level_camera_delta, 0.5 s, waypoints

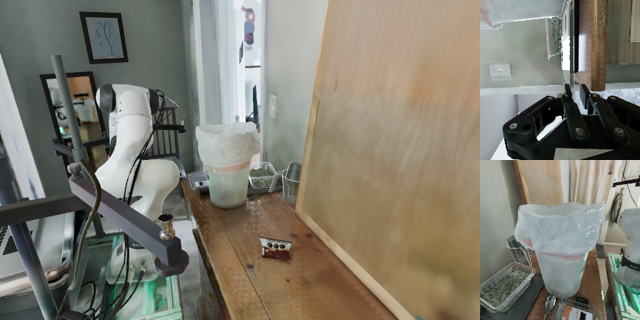R -304 608 1297, 99 5 15, -5 100 3, 19. Camera 635, 0 37 93, 100 0 0

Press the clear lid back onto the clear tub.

R503497493495505499501
